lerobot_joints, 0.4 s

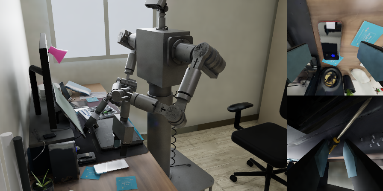R joints 119 -110 29 51 -17 -88 100, 436 -200 18, 45 -35 -82, 61 79 0, 26. L joints -127 -77 153 -92 150 -93 -56, 407 237 105, 16 -1 -99, 9 100 0, 81. Torso joints 56. Base. Camera 853 1207 766, -48 -81 -34, -86 51 0
{"right_j1.pos": 119.2, "right_j2.pos": -109.6, "right_j3.pos": 28.6, "right_j4.pos": 51.1, "right_j5.pos": -17.5, "right_j6.pos": -87.9, "right_j7.pos": 100.4, "right_grip.pos": 31, "left_j1.pos": -126.8, "left_j2.pos": -77.1, "left_j3.pos": 152.5, "left_j4.pos": -91.7, "left_j5.pos": 149.6, "left_j6.pos": -92.8, "left_j7.pos": -55.7, "left_grip.pos": 99, "t1.pos": 55.5, "forward.pos": 0.0, "left.pos": 0.0, "turn_left.pos": 0.0}

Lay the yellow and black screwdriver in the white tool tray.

{"right_j1.pos": 119.4, "right_j2.pos": -109.9, "right_j3.pos": 28.5, "right_j4.pos": 50.6, "right_j5.pos": -17.4, "right_j6.pos": -87.8, "right_j7.pos": 100.8, "right_grip.pos": 22, "left_j1.pos": -126.8, "left_j2.pos": -77.1, "left_j3.pos": 152.5, "left_j4.pos": -91.7, "left_j5.pos": 149.6, "left_j6.pos": -92.8, "left_j7.pos": -55.7, "left_grip.pos": 99, "t1.pos": 55.5, "forward.pos": -0.1, "left.pos": 0.0, "turn_left.pos": 0.0}
